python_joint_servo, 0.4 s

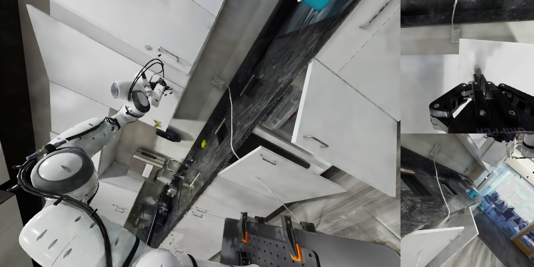R joints 13 12 -2 -88 28 162 -31, 801 162 555, 84 30 -45, -34 94 0, 9. Camera 132 -454 406, 57 79 -21, 24 -40 -89
arm.servo_j([0.234, 0.218, -0.035, -1.537, 0.481, 2.825, -0.546])
arm.gripper.move(0.009)

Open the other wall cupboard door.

arm.servo_j([0.268, -0.052, -0.052, -1.857, 0.310, 2.863, -0.364])
arm.gripper.move(0.000)
